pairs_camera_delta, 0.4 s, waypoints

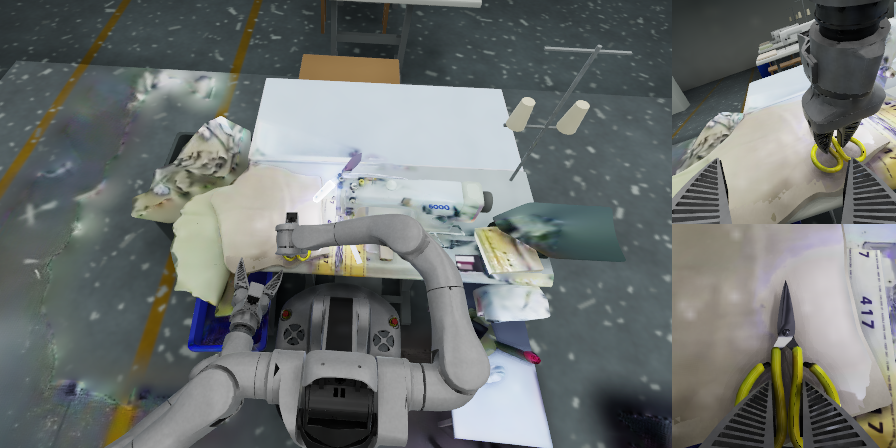R -144 79 1353, -4 12 99, 100 -1 4, 26. L -235 137 1179, 5 -60 80, 93 31 18, 118. Camera 1257, 2 -52 -85

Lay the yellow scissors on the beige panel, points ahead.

R: position x=-6 y=+6 z=+10 rotation rx=+0.0 ry=-0.1 rz=-0.3 grip=-12
